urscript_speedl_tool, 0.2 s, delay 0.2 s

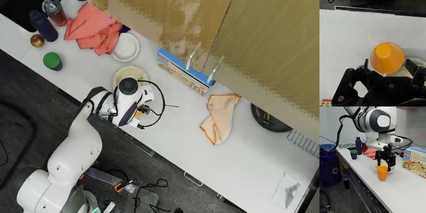R -114 1382 282, -1 100 -1, -87 0 48, 88. Camera 1460, 0 98 20, 100 0 0

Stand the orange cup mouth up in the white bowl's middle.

speedl(in_tool([0.005, 0.000, 0.007, 0.00, 0.00, 0.00]), a=5)
rq_move(0)
